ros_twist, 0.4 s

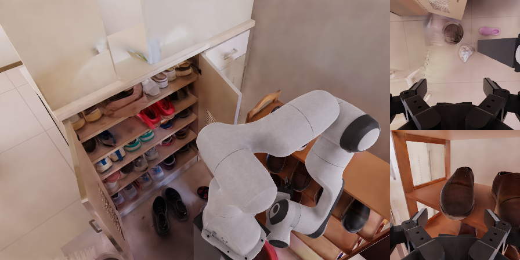R 2 -685 -140, 56 -81 -18, -82 -57 1, 85. L 337 305 314, 1 -1 -100, -100 2 -1, 85. Camera -192 0 862, 49 -45 -75, -68 -74 0

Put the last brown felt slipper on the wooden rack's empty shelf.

right_twist: {linear: {x: -0.001, y: 0.002, z: 0.001}, angular: {x: 0.00, y: 0.00, z: -0.01}}
right_gripper: {position: 0.085}
left_twist: {linear: {x: 0.000, y: 0.000, z: 0.000}, angular: {x: 0.00, y: 0.00, z: 0.00}}
left_gripper: {position: 0.085}
